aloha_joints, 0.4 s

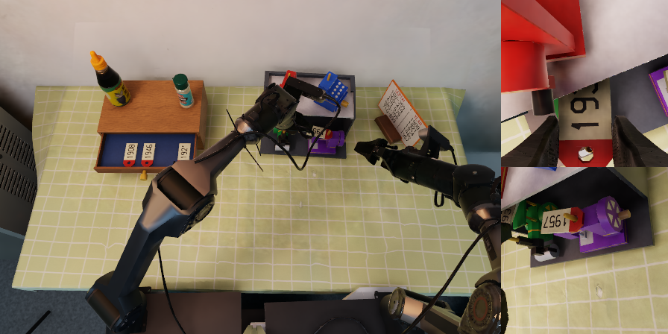R joints -20 78 -39 65 43 -45, 325 -251 171, 58 47 -67, -8 -78 -62, 95. L joints -43 135 -125 7 61 -18, 443 -56 117, 36 -14 -92, -43 -90 -3, 29. Camera -13 19 861, 40 2 -91, 2 -100 -1
[-0.755, 2.363, -2.188, 0.115, 1.062, -0.309, 0.29, -0.350, 1.359, -0.680, 1.132, 0.748, -0.788, 0.95]

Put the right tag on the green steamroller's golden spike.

[-0.754, 2.366, -2.177, 0.114, 1.040, -0.313, 0.00, -0.350, 1.359, -0.680, 1.132, 0.748, -0.788, 0.96]
